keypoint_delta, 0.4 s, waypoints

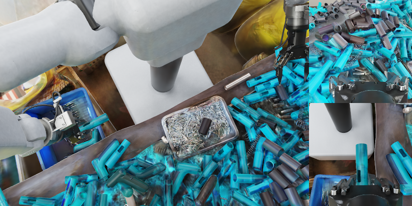R -239 903 63, 27 95 14, 46 0 -89, 27. L 465 819 210, 14 56 -81, -98 -3 -19, 88. Camera 973, 0 99 16, 100 0 0

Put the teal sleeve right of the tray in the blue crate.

R395621551515500474488501521
